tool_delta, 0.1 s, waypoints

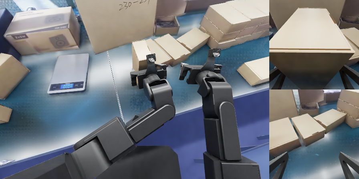R 248 389 340, -1 37 93, 100 3 0, 99. L 41 406 341, -23 34 91, 97 -1 25, 99. Base. Camera 517, 0 87 50, 100 0 0

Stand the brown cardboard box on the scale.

R500500500 L500500500499500499460 B500500500
